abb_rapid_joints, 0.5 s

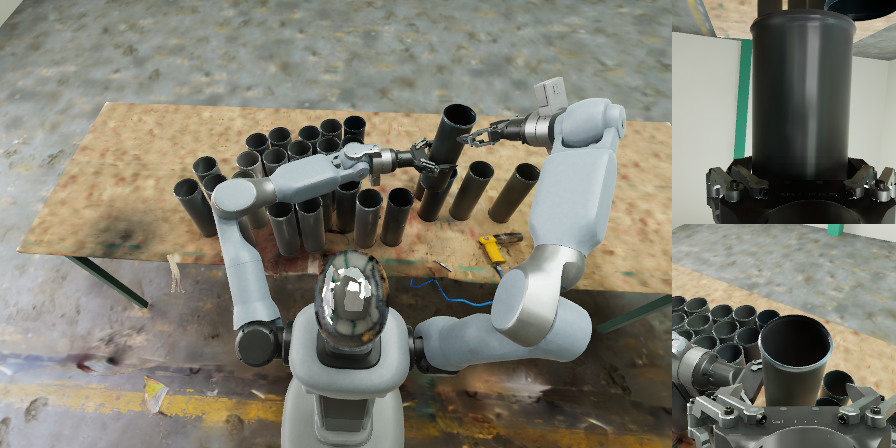R joints -53 -78 11 78 127 -35 -68, 482 -296 588, 64 38 -67, 50 -86 -1, 103. L joints 125 73 -102 -82 65 4 -19, 539 -288 445, 18 -98 -2, 98 18 -2, 88. Camera -198 14 1224, 53 3 -85, 4 -100 -1
T_ROB_R: MoveAbsJ [-53.1,-77.8,11.4,77.9,127.2,-34.9,-67.7], vmax, fine, tool0;
T_ROB_R: g_MoveTo 102.7;
T_ROB_L: MoveAbsJ [124.7,73.0,-102.1,-81.8,64.7,4.4,-19.5], vmax, fine, tool0;
T_ROB_L: g_MoveTo 87.9;

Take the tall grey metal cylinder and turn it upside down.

T_ROB_R: MoveAbsJ [-52.1,-77.7,10.6,76.6,125.5,-35.7,-70.0], vmax, fine, tool0;
T_ROB_R: g_MoveTo 103.2;
T_ROB_L: MoveAbsJ [124.6,72.9,-103.0,-81.7,62.2,2.3,-19.0], vmax, fine, tool0;
T_ROB_L: g_MoveTo 46.9;
